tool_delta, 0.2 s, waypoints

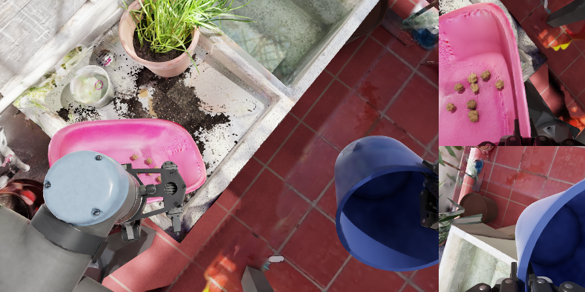R 334 527 47, 16 89 43, -31 46 -83, 12. L -161 644 -7, -8 99 -7, 16 -6 -99, 10. Camera 960, 0 99 16, 100 0 0

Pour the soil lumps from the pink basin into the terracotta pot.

R500500500500500500488 L486517492496498502490
